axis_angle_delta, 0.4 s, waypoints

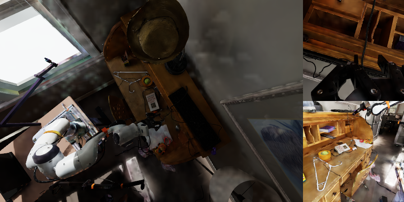R 657 -455 421, 81 -27 -52, 13 95 -29, 41. Camera 595 -426 1302, 10 12 -99, 74 -67 0

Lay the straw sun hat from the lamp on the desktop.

position: -1.8 12.6 9.1; rotation: -0.58 -0.11 0.81 21.8; gripper: 4.1
